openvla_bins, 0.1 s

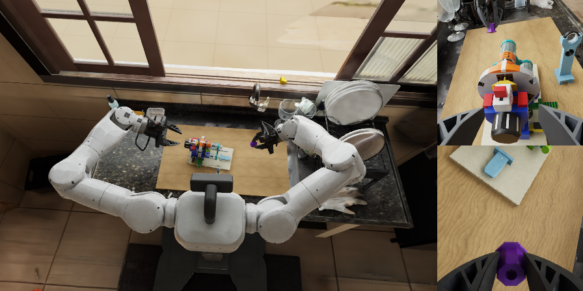R 187 -10 1255, -61 27 75, -29 -95 11, 22. L -186 -35 1151, 83 29 48, -13 93 -35, 57. Camera 1209, 1 -47 -88

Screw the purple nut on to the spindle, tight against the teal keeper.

124 129 127 125 125 134 0 127 128 130 129 129 129 164
